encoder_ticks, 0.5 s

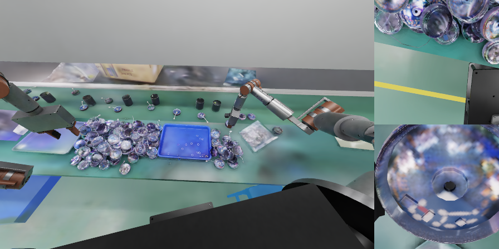R joints -53 49 62 -79 50 97 -31, 646 -427 69, 3 -1 -100, 83 -56 3, 62. L joints -127 -59 109 -115 -56 130 -54, 580 447 280, 1 -3 -100, 0 -100 3, 72. Torso joints 564. Base. Head -11 52. Camera 154 -15 755, 61 -13 -78, -20 -98 0
1439,2601,2754,1153,2613,3146,1691,62,598,1382,3288,740,1406,3532,1434,72,564,0,0,2048,1917,2635

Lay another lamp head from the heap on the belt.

1537,2643,2777,1474,2561,3030,1470,21,597,1382,3288,740,1406,3532,1434,72,564,0,0,2048,1917,2634
